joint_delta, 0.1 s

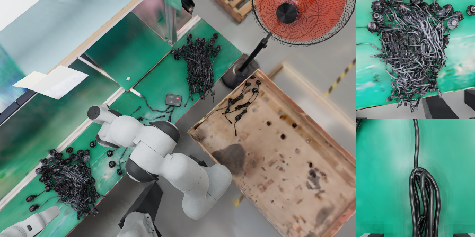R joints 11 41 10 -108 -11 147 -10, 583 -9 163, -2 0 -100, 99 -13 -2, 53. L joints 11 -37 18 -155 10 120 65, 307 397 453, 4 -3 -100, 0 -100 3, 78. Camera 226 -239 1246, 13 -10 -99, -59 -81 0

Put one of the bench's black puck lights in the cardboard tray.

R512514488508492513518501 L500500500500500500500501
